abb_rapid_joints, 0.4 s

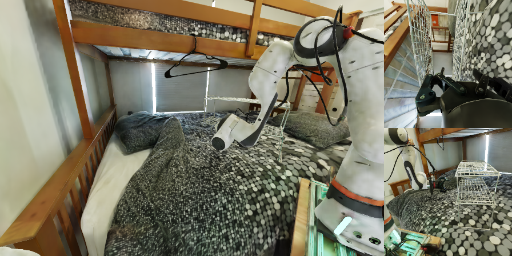R joints -13 27 15 -131 -101 91 65, 523 -238 189, 18 -98 -7, -3 7 -100, 87. Camera 169 634 509, 60 -72 -35, -76 -65 3
MoveAbsJ [-13.4,27.3,15.4,-130.5,-101.1,91.0,64.8], vmax, fine, tool0;
g_MoveTo 87.3;

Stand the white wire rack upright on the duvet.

MoveAbsJ [-12.7,27.3,14.7,-130.0,-101.4,90.4,65.1], vmax, fine, tool0;
g_MoveTo 88.0;
